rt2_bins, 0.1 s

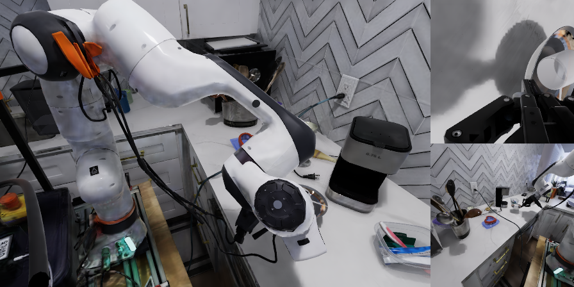R 444 -330 73, 58 29 -77, 68 36 64, 4. Camera 81 -556 572, 38 73 -57, 88 -47 -2

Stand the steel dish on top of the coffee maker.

0 132 129 149 127 127 123 255
